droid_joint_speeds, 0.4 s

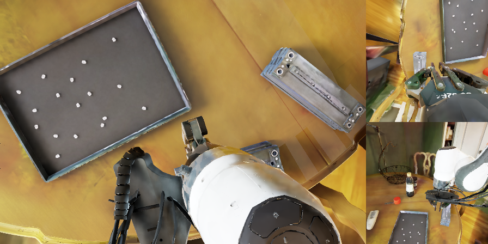R joints 2 14 11 -139 -8 154 91, 478 116 103, 0 0 -100, 95 31 1, 22. Camera 583 223 681, -9 -15 -98, 2 -99 15

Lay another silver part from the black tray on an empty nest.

[0.27, 0.53, -0.05, 0.68, -0.08, -0.17, 0.24, 0.75]
